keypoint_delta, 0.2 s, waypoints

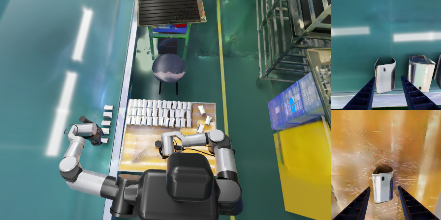R -14 1281 162, 0 100 -1, -4 -1 -100, 53. L -456 1286 249, 0 100 0, 6 0 100, 49. Camera 1319, -1 94 34, 100 1 0

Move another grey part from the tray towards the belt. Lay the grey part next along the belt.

R500488500503500506504500497 L502487499501500504500500495
